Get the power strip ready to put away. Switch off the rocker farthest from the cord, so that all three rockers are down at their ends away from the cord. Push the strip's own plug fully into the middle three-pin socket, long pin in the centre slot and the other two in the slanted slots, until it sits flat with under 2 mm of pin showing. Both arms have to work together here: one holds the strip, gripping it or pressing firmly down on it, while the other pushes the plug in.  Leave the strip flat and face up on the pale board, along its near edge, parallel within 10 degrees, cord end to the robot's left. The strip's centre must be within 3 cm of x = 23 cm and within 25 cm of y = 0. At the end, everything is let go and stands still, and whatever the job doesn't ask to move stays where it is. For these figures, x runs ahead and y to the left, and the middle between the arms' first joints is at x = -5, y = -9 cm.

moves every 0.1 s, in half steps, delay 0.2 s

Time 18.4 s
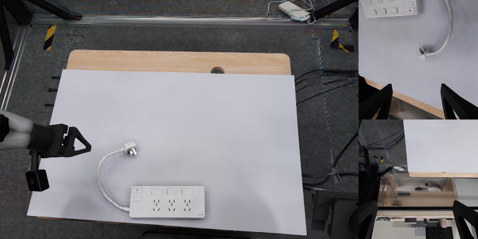C568 R561639269502585553400498507090e595632180 L429671301547588503412546510057e396592232

R511494521502514524500e498512504
R516492527500516528500e498514506
R518492531502516530500e499516510
R520492535502518534500e499520510
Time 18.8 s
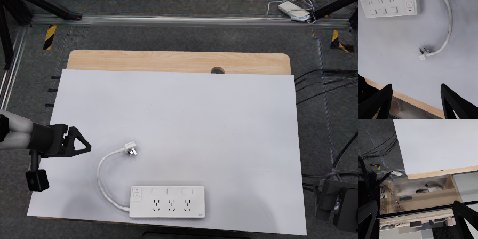C568 R563639272492585552403482515090e595634181 L429671301547588503412546510057e396592232

R520492537501520538500e497522510
R523492543501522540500e497524514
R521492547501522544500e495526516
R521494551501522546500e495526518
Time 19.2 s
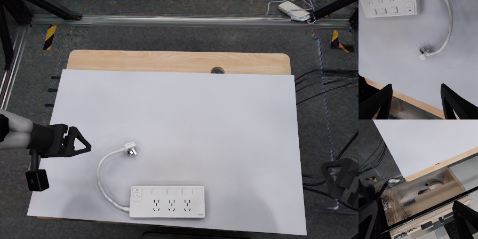C568 R566639279477582553414458528090e594638184 L429671301547588503412546510057e396592232

R522496555501522548500e493528522
R520502559499522550500e492530527
R516506563497522550500e492530531
R510508565497520550500e490530533
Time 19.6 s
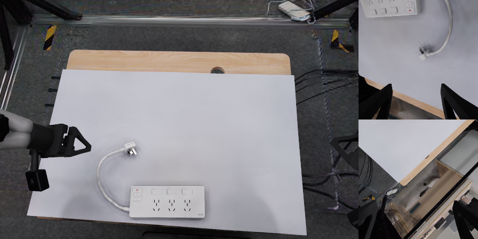C568 R569640290458572556439432541090e593644188 L429671301547588503412546510057e396592232

R505512570497518550500e488530537
R499516574493518551500e487528541
R487520577491518549500e485528545
R473524580491516547500e481526547
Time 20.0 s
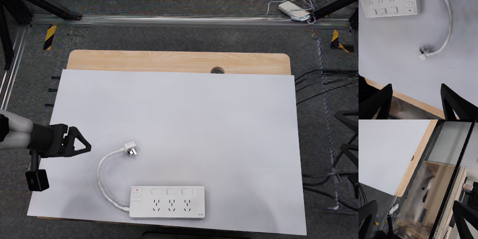C568 R569645304441556558473418551090e591650195 L429671301547588503412546510057e396592232

R459530581489512545500e479524551
R447534580487510543500e478520556
R431532577485508539500e476516558
R417532574484504533500e474512560
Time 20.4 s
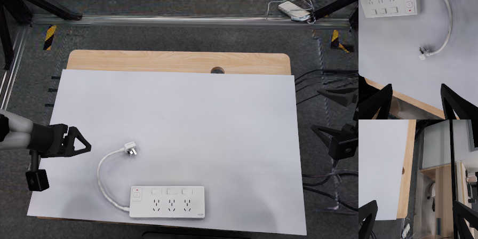C568 R560653319430541559505421561090e587655205 L429671301547588503412546510057e396592232

R400534569482502529500e472508562
R388534562482500525500e470504560
R375534550481498519500e468500560
R366534541481496513500e468496560
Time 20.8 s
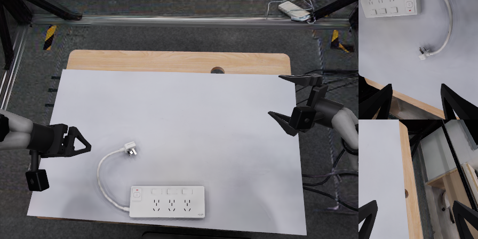C568 R538663332422533553521434572090e581657216 L429671301547588503412546510057e396592232

R360532527481494509500e466492558
R359532515482492503500e466490556
R360532503486492499500e466486554
R363532493488490495500e465482552
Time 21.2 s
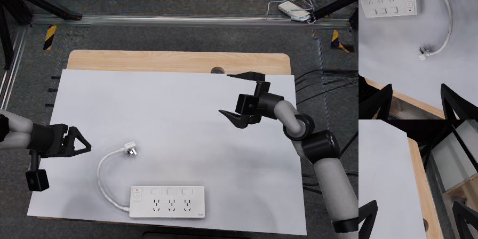C568 R508672336417535543521448583090e575656228 L429671301547588503412546510057e396592232

R368534481489490489500e465480550
R380536474491490485500e467478546
R389534465495488482500e467476542
R403538462497490480500e469476540
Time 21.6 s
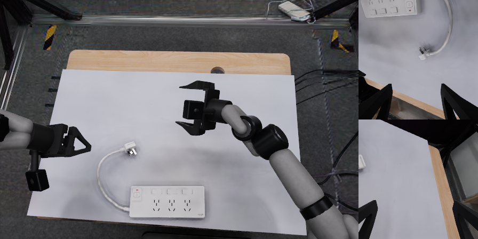C568 R480681330416544532511456589090e568653237 L429671301547588503412546510057e396592232

R415538460499490480500e470476536
R429538459503490480500e472476532
R443536462505490480500e474476528
R456534465505492480500e476478526
